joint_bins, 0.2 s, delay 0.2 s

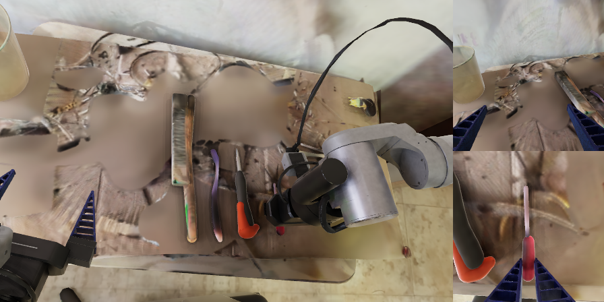R joints -68 -42 86 -119 -63 77 6, 198 -86 29, -4 0 -100, 0 -100 0, 16. L joints 66 47 11 -136 9 -16 62, 241 314 203, 92 -27 -28, -29 -96 -2, 103. Camera 137 198 694, 30 -25 -92, -7 -97 24

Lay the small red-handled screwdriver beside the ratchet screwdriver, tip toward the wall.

129 129 129 130 129 127 127 0 128 128 128 128 128 128 128 255
